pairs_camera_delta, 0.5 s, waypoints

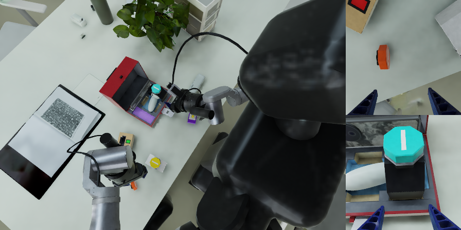R -20 -84 918, -67 -21 72, 52 -82 24, 55. L -153 270 761, 9 48 87, 91 -40 12, 64. Camera 918, 0 -27 -96

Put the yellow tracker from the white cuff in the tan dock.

R: position x=+0 y=+0 z=+0 grip=+1 | L: position x=+56 y=-99 z=+16 rotation rx=-29.9 ry=+13.6 rz=+3.0 grip=+1
